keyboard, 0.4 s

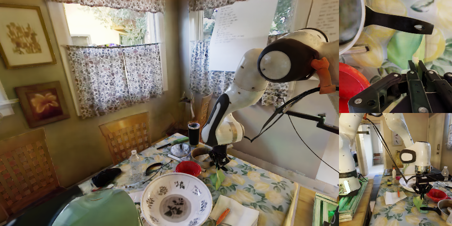R 236 632 760, 0 100 3, 71 2 -71, 9. Camera 721, -2 36 93, 100 6 0

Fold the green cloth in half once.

> a13 f27 w12 e1 x6
